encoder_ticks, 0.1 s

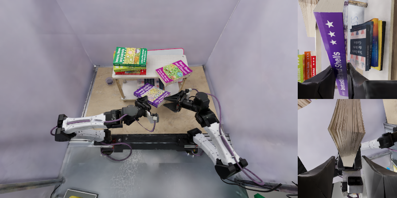R joints 21 35 42 -20 -40 98, 159 -100 329, 47 86 -19, -34 -3 -94, 45. L joints -80 59 53 -9 -35 66, 182 13 315, 70 -67 -25, -35 -2 -94, 19. Camera -176 -3 952, 49 1 -87, 0 -100 -1
2288,2448,2528,1819,1593,3158,45,1141,2723,2647,1941,1653,2802,19

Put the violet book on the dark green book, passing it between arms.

2246,2434,2540,1780,1538,3144,45,1141,2723,2647,1941,1653,2802,0
